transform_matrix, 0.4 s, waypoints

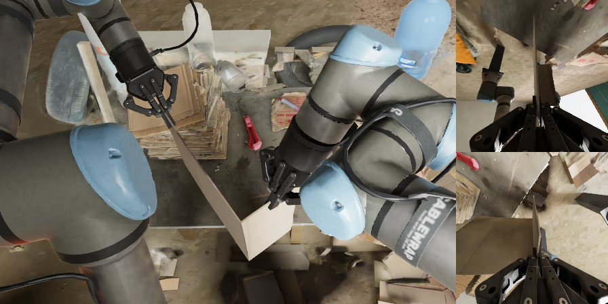R 330 6 311, -19 36 -91, -73 -68 -12, 4. L 499 223 341, -56 -49 -67, 59 -80 9, 4. Camera 0 6 864, 62 13 -77, 8 -99 -10
right matrix: 0.659 -0.728 -0.188 0.330 -0.643 -0.675 0.362 0.006 -0.390 -0.118 -0.913 0.311; gripper: 0.004
left matrix: 0.583 0.589 -0.559 0.499 0.344 -0.803 -0.488 0.223 -0.736 0.092 -0.671 0.341; gripper: 0.004

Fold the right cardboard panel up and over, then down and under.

right matrix: 0.790 -0.564 -0.239 0.329 -0.500 -0.819 0.281 0.024 -0.354 -0.102 -0.930 0.310; gripper: 0.000
left matrix: 0.630 0.512 -0.584 0.501 0.295 -0.853 -0.430 0.206 -0.719 0.099 -0.688 0.342; gripper: 0.000
